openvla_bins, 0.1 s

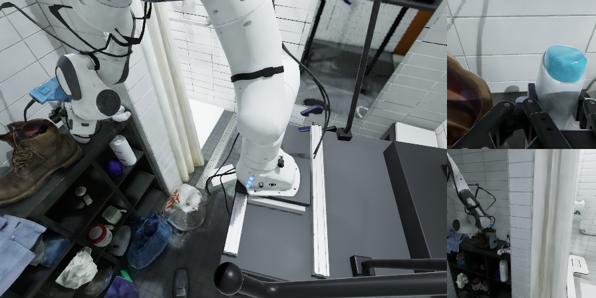R -576 -142 797, -81 -6 58, 44 -71 54, 38. Camera 997, 0 -61 -80

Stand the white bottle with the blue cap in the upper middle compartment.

135 128 121 128 128 128 1
